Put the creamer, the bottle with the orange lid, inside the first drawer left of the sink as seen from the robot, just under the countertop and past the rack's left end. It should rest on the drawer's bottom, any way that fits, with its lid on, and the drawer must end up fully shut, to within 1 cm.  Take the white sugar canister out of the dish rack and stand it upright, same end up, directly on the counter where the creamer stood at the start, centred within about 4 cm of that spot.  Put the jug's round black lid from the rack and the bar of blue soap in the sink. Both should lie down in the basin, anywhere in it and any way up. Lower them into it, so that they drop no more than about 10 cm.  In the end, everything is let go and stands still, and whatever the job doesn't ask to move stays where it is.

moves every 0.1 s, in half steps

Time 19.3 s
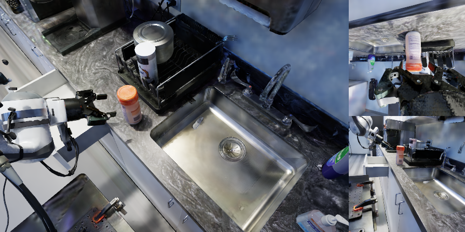C557 R448667370577543546449500586082e423553259

R543538522
R548550529
R533546524
R526546528
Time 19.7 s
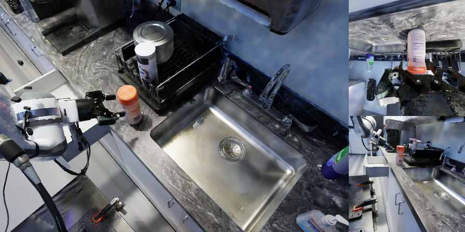C557 R455670372578543546448502585082e426554263

R522542530
R522538530
R516532524
R514532520
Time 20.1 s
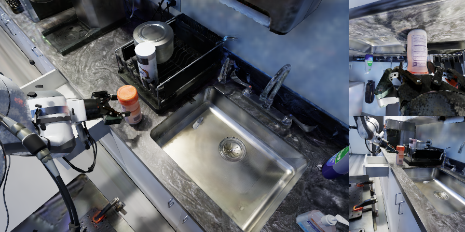C557 R458674374577543546448502585082e428555268

R512528519
R512526519
R512526519
R512526519
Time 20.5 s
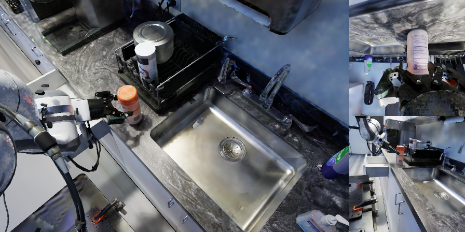C557 R460675376577544546448502585082e430556270

R511528517
R510526515
R507522512
R504518511
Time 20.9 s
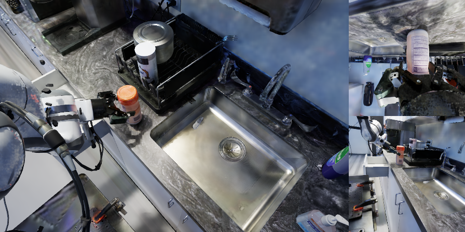C557 R462677377577544546448502585082e431557272

R501516508
R499514509
R498514507503502503460
R498514507503502503460
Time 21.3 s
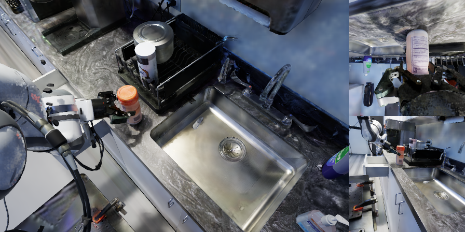C557 R462677377577544546448501585076e431557272

R500512506503502501460
R501510504501502502460
R500510500500502500460
R500510500500502500460
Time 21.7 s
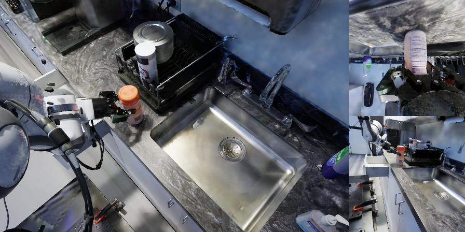C557 R462677378577544546448500586069e432558273

R499510498500502500460
R499510498
R499510496
R497510497
R497510497
R497510497
R497510497
R497510497
R497510497
R497510497
R497510497
R497510497
R497510497
R484470491498502505490
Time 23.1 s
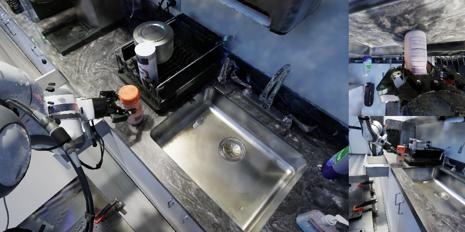C557 R462677378577543546449500586069e431557273

R471428486497504510490
R459428477494510524490
R454430471493512533490
R458438469492514535490
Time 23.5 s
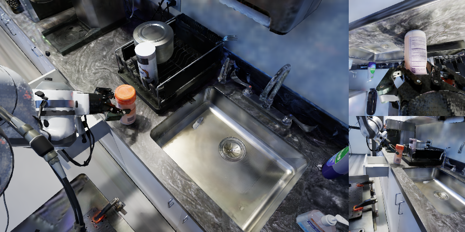C557 R457675376573556539455496589069e429555268

R464450467491516538490
R465462466490516540490
R466470468490516540490
R465474471493516542490
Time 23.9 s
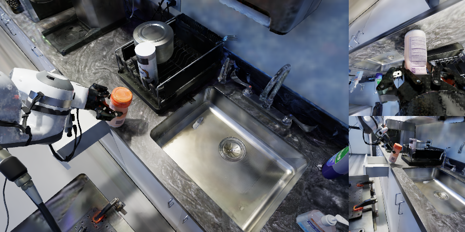C557 R451674372561574527467492594069e427553262

R462474474493516542490
R452480482493514543490
R444486488495514543490
R430494502498512544490
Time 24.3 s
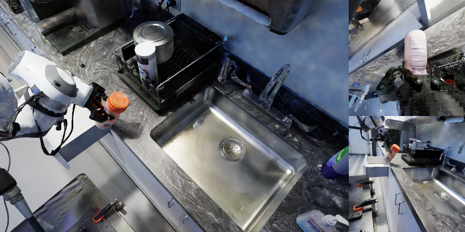C557 R443677369544588518480491597069e427553260

R418500510500512543490
R434496513502508532490
R431504521500506528490
R422512526501506530490
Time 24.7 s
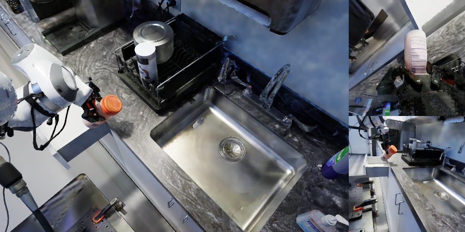C557 R434679369529595514489488599069e427553262

R414516531502506532490
R407520536502504532490
R403520538502504532490
R399520539502506533490
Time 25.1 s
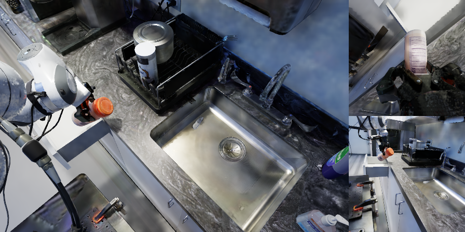C557 R422685373514598513496487599069e429555268

R422510532503502525490
R423510534503502525490
R418512536504504526490
R406514539505506530490
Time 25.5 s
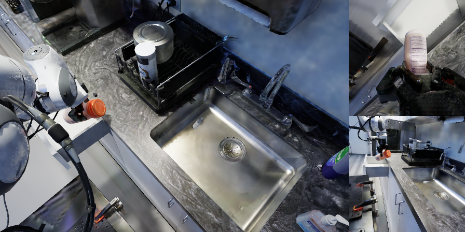C557 R412690377502599513502487599069e431558274

R422506532505504524490
R421508533503502525490
R415510535504504526490
R406514539505506530490
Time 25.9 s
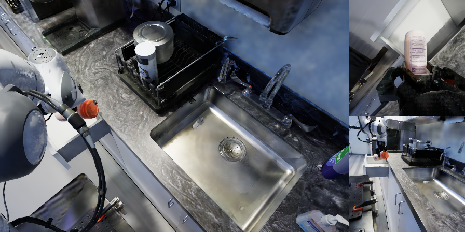C557 R402695380490599513508487599069e433562281

R421508533505504524490
R419510534503504525490
R415510535504504526490
R408510540505504528490
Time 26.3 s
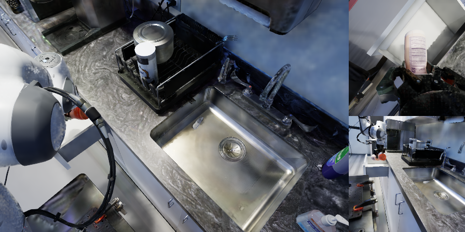C557 R392700384479597514514489598069e436566288

R421506535505504524490
R429504532504504522490
R438500528505502519490
R442494527505502519490
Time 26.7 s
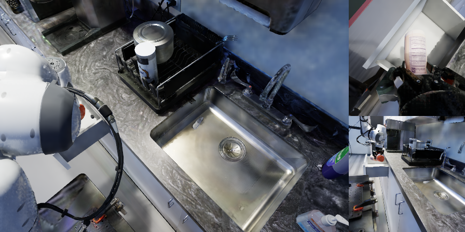C557 R383705387470594515518490598069e438572294

R447490525507502517490
R453488523506500515490
R460484520505500513490
R464482518504500511490
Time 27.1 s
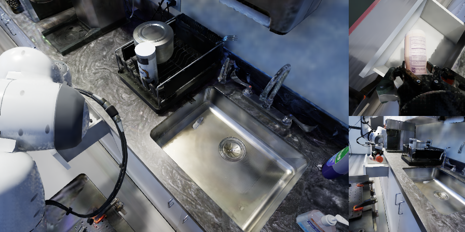C557 R378707389465592516520491597069e439575298

R468480517506500510490
R467480515505500509490
R466480513505500509490
R472478511505498507490
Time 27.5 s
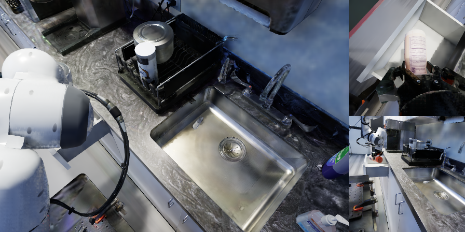C557 R376708390462591517522491597069e440577300

R476476509505498507490
R480474510506498504490
R482472509506498504490
R483472507505496502490
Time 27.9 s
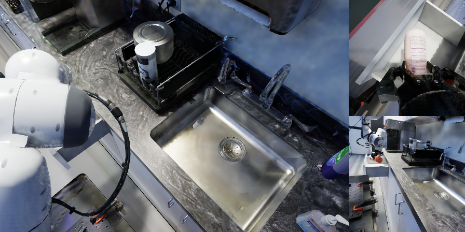C557 R375709390461590517522491597069e440578300

R485470506505496502490
R487474505
R494480502
R501488497
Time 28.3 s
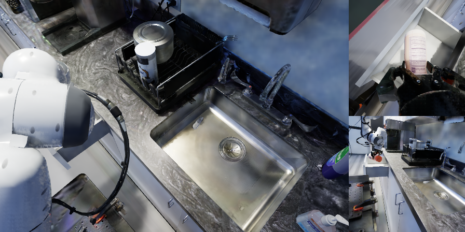C557 R373706392459589518521490597069e440578300

R507492495
R506496493
R505498492
R505502490
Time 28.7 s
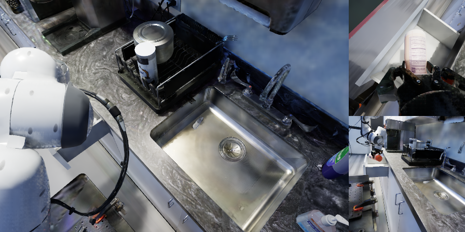C557 R373705392459589519521489597069e440577299

R503502490
R503502492
R502502495
hold
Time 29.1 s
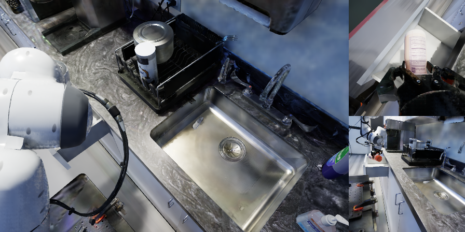C557 R373705391460590518521489597069e439577299

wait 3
R499530503
R498560505
R496574506
R489596511
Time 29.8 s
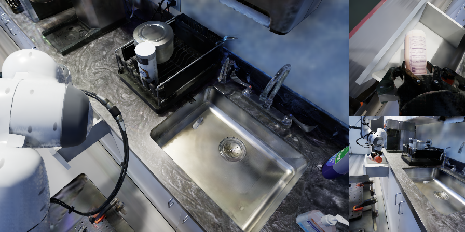C557 R375710389461590517521491597069e439579301

R483608517
R483600522
R480604527
R481602529
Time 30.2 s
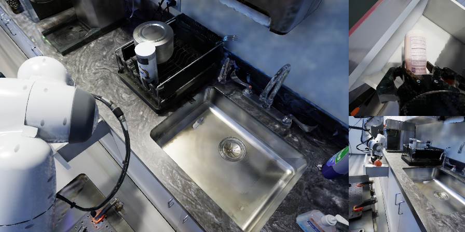C557 R374722389460590517522492597069e439586307

R483598528
R484576525
R484568525
R486560525
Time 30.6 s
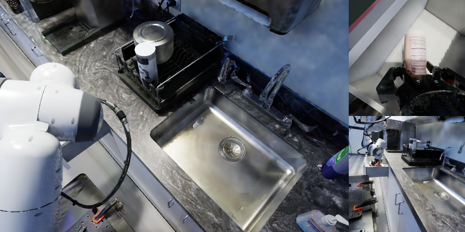C557 R373731390460590517522492597069e438593311

R487558522
R486556520
R488552518
R487548516
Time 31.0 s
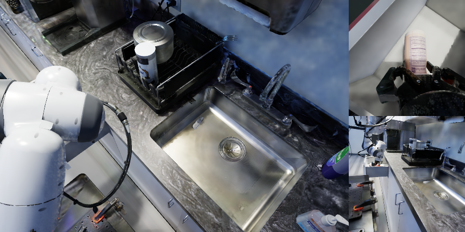C557 R373736390460590517522492597069e438597313

R489546515
R489546515
R489546515
R489540515
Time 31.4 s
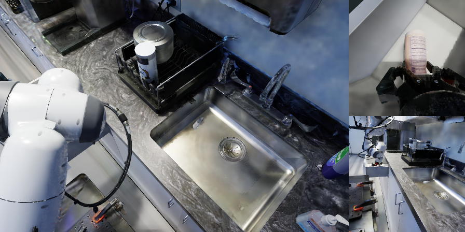C557 R373739391460590517522492597069e437599314

R488534513
R490530513
R490526513
R492526512
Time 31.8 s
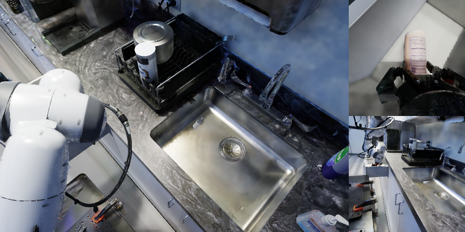C557 R373740391460590517522491597069e437600315

R491526510504498499514
R492524507504498499514
R493520505502500499514
R496518501500500500510
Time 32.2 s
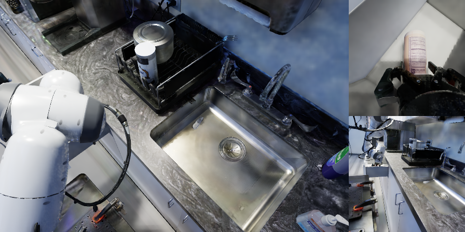C557 R372742393460590519520489597082e436602316

R499514498
R503506497
R504498499
R503494497
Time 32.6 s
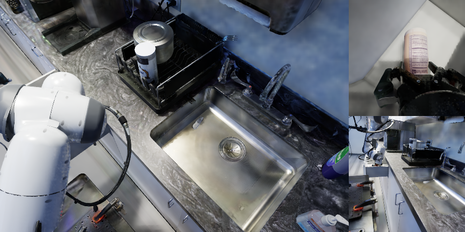C557 R371744393460590518521489597083e436604317

R501494497
R500494496
R502494495
R502494495
R502494495
R502494495
R502494495
R502494495
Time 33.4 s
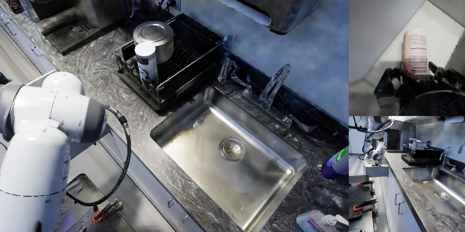C557 R372743393460590519521489597083e436604317

R502496493
R502498493
R502500493
R500500496
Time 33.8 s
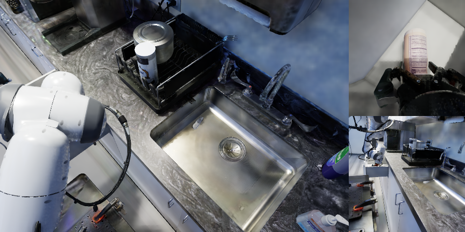C557 R372743393460590519521489597083e436603316

hold
hold
hold
R513454490
R530408484
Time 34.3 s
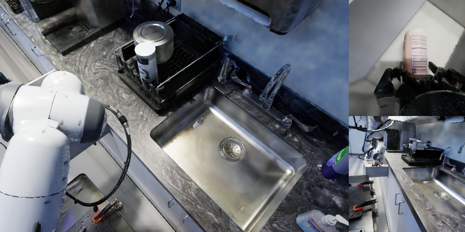C557 R372741392460590518521489597083e437601315

R544372464500490494500
R553354443501482485500
R551360422503470475500
R545372407505462468500
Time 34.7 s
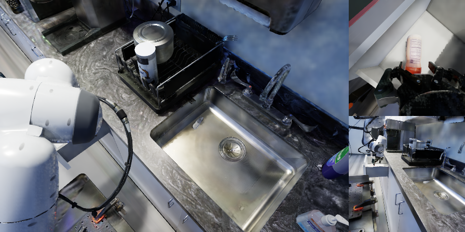C557 R379722387464592515512488599083e439584305

R536386398506456466500
R528396397508454465500
R512412403508454467500
R496426407510456470500
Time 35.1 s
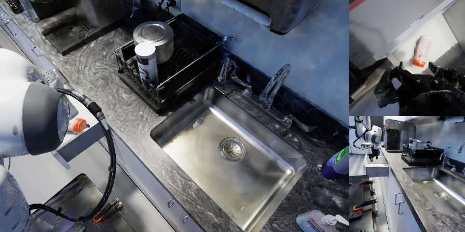C557 R382708372476597511489486598083e433568290

R488446430510464477500
R470460434512466480500
R456470438512464482500
R449476440511466485500
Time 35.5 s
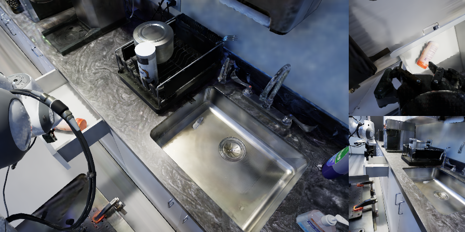C557 R378703360485598511471485594083e427561280

R439480442512466487500
R431482445514468486500
R426486447515468488500
R441486465514476492500
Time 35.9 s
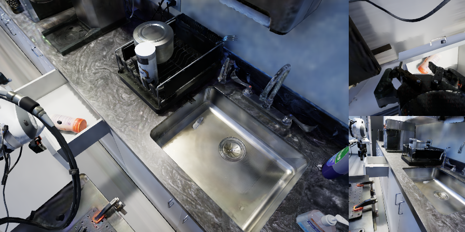C557 R370703349492599512454486588083e421558274

R440496467513476490500
R436504469515472490500
R435510472513472490500
R430530474515468488500
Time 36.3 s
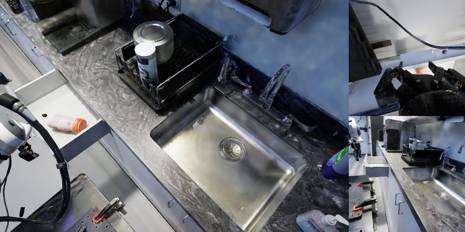C557 R364704342498599517441485580083e417558272

R431548477515466483500
R442548488510472487500
R445568502508474486500
R452582519509474484500
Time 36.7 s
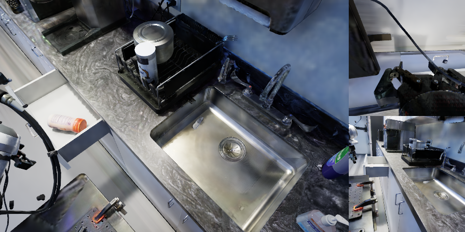C557 R360710337505597524429487569083e412560275

R454590526510476481500
R453602527510476481500
R451610528509474479500
R453612527509474479500
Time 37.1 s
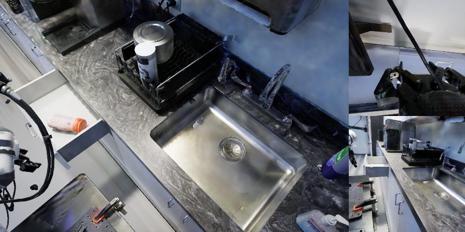C557 R358721339514594531420492560083e404567283

R453616527509474479500
R454620526508474477500
R456618526508474477500
R475608540508476482500
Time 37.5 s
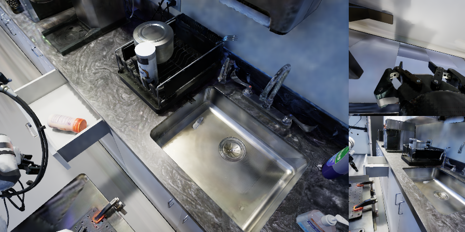C557 R356735341522590538414500550083e395576291

R495598553507478484500
R507582557504482488500
R524560566502488493500
R531542569499490498500
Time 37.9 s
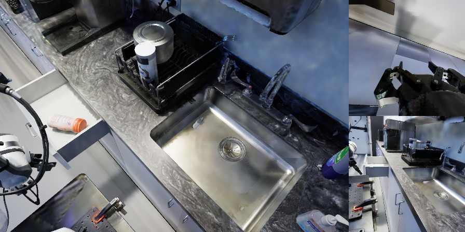C557 R361743348526587542411505545083e391584296

R536528570498492501500
R543522571496492501500
R556522583498494501500
R562522588497492499500
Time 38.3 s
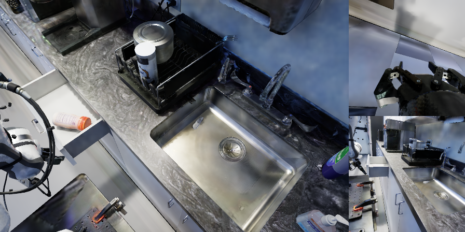C557 R369744356525587543411504546083e394585299

R565522589496492500500
R563522589496490500500
R559522585496490500500
R559522585496490500500
